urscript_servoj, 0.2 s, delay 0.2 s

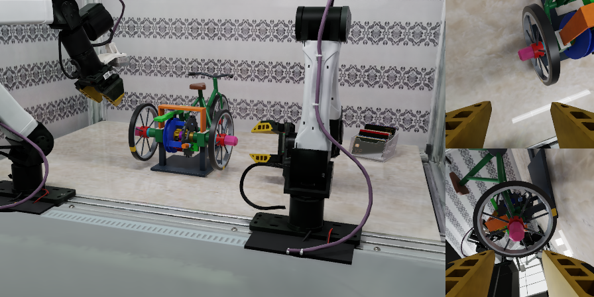R joints 0 103 30 28 -86 65, 268 -139 92, 6 100 -7, -36 -5 -93, 49. L joints -23 53 55 -62 0 1, 208 221 185, 45 -17 -87, -37 -93 -1, 59. Camera -865 -412 398, 92 29 -27, 30 -95 1
servoj([0.0060, 1.8063, 0.5172, 0.4926, -1.4929, 1.1427]) # right
rq_move(121) # right
servoj([-0.3964, 0.9298, 0.9546, -1.0781, -0.0040, 0.0127]) # left
rq_move(93) # left

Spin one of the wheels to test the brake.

servoj([-0.0866, 1.6028, 0.7662, -0.6736, -1.1636, 0.2229]) # right
rq_move(89) # right
servoj([-0.0165, 0.7447, 0.6860, -0.7784, 0.0875, 0.1016]) # left
rq_move(91) # left
